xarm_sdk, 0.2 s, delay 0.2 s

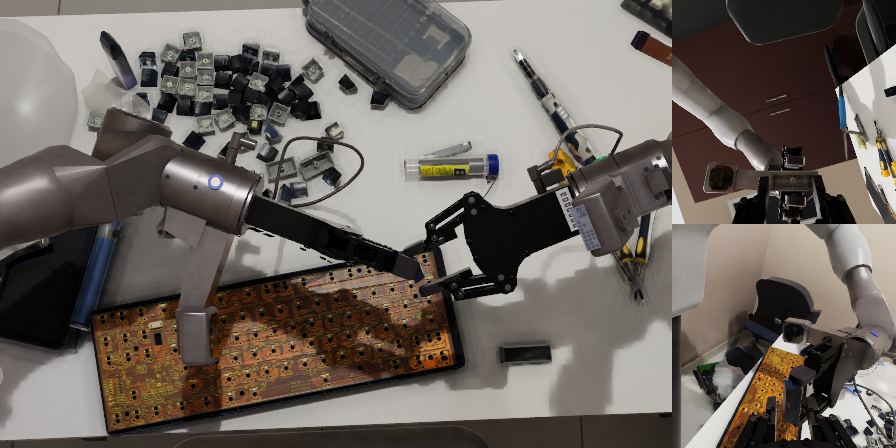R 303 -96 179, -30 93 -22, 90 35 27, 28. L 305 -76 182, -39 -92 -2, 26 -9 -96, 41. Camera 100 -12 1084, 26 -1 -97, -4 -100 0
right.set_servo_cartesian([302.5, -96.4, 178.5, 129.5, -69.8, 160.1])
right.set_gripper_position(335)
left.set_servo_cartesian([304.9, -76.4, 182.2, -91.2, 16.0, 156.6])
left.set_gripper_position(495)

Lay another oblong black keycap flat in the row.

right.set_servo_cartesian([302.4, -95.8, 178.9, 129.7, -69.9, 159.8])
right.set_gripper_position(117)
left.set_servo_cartesian([304.3, -76.8, 182.5, -91.3, 16.0, 156.6])
left.set_gripper_position(445)
